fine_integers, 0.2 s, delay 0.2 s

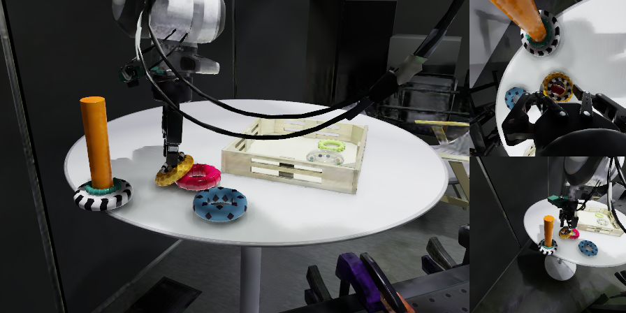R 600 256 52, -18 12 -98, 98 -8 -19, 74. Camera -159 380 366, 88 -30 -38, -32 -95 1
59974,25616,5179,-21662,-19756,761,7372

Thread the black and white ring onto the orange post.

60184,25873,4684,-21554,-19714,384,7388
